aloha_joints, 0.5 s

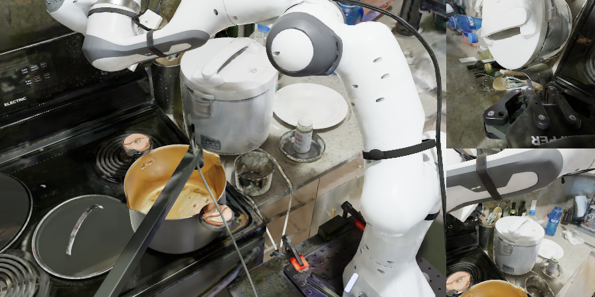R joints 15 35 23 -73 -55 89 26, 682 191 258, 24 -65 -72, -17 70 -69, 21. Camera -339 619 928, 62 -39 -68, -53 -84 -1
[0.260, 0.604, 0.398, -1.280, -0.965, 1.560, 0.458, 0.24]

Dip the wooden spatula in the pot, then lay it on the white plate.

[0.273, 0.582, 0.418, -1.278, -0.951, 1.525, 0.462, 0.00]
